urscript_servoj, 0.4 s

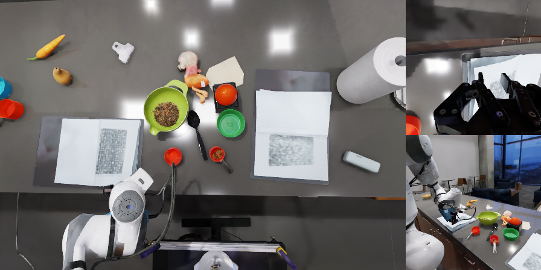R joints 18 -4 24 -148 55 156 -4, 360 342 90, 3 45 -89, 5 89 45, 39. Camera 448 -16 867, 13 6 -99, -4 -100 -6
servoj([0.3066, -0.0638, 0.4139, -2.5859, 0.9632, 2.7223, -0.0768])
rq_move(141)

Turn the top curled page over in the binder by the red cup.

servoj([0.3104, 0.0218, 0.3945, -2.5903, 1.1802, 2.7676, -0.3368])
rq_move(140)
